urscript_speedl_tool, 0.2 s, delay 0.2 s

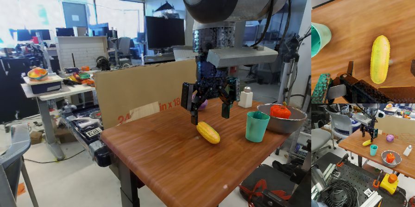R 136 203 410, 5 100 -7, -94 2 -35, 88. Camera 253, 0 35 94, 100 1 0

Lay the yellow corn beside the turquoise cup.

speedl(in_tool([0.000, 0.002, 0.001, -0.01, 0.00, -0.01]), a=5)
rq_move(0)
